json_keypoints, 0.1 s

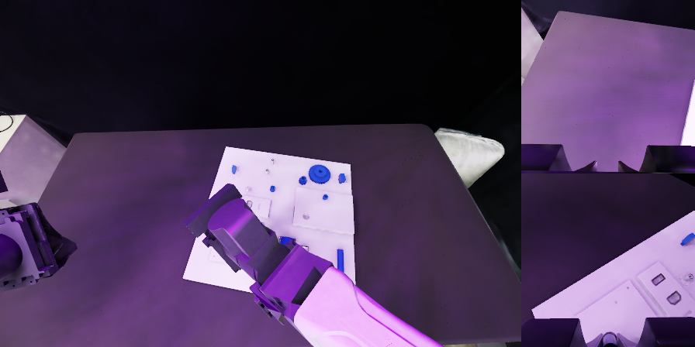R 335 49 71, 53 47 -71, 67 -75 0, 14. L 319 313 182, 65 9 -75, 14 -99 0, 24. Camera 210 -1 554, 52 -5 -85, -9 -100 0
{"right": {"points": [271.6, -7.9, 155.6, 323.8, 61.1, 70.7, 346.1, 36.1, 70.7]}, "left": {"points": [240.1, 302.3, 271.8, 321.7, 291.6, 181.8, 315.6, 334.9, 181.7]}}

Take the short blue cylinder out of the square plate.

{"right": {"points": [273.0, -6.7, 158.2, 330.4, 57.7, 74.1, 343.7, 42.8, 74.1]}, "left": {"points": [240.2, 302.4, 271.6, 321.7, 291.2, 181.5, 315.5, 335.3, 181.4]}}
